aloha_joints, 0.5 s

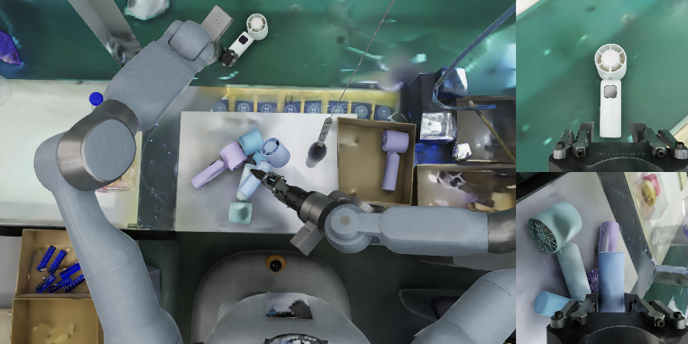R joints 19 43 -86 128 -14 -31 -13, 368 57 108, 44 63 -64, 39 50 77, 31. L joints 130 73 -59 -67 -119 28 11, 686 141 92, 35 -18 -92, -63 -77 -9, 45. Camera 208 42 1285, 14 1 -99, 3 -100 -1
[2.274, 1.278, -1.036, -1.166, -2.072, 0.493, 0.184, 0.44, 0.328, 0.758, -1.493, 2.233, -0.248, -0.541, -0.224, 0.30]

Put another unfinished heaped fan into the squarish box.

[2.274, 1.278, -1.036, -1.166, -2.072, 0.493, 0.184, 0.45, 0.322, 0.655, -1.593, 2.249, -0.420, -0.373, -0.118, 0.00]
